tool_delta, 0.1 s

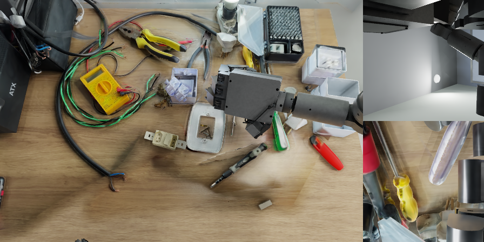R 131 591 287, 18 82 54, 78 22 -59, 9, tips -59 -77 127, -63 -101 125, -32 -94 96, -5 -90 64. L -111 476 -104, 34 -89 30, 90 23 -37, 43, tips -58 84 127, -63 132 123, -41 158 128, -11 105 32. Camera 619, -2 94 33, 100 2 0

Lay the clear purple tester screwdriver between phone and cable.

R501506482501501500496t500500500i500500500m500500500r500500500 L499498502500501501501t500500500m500500500r500500500
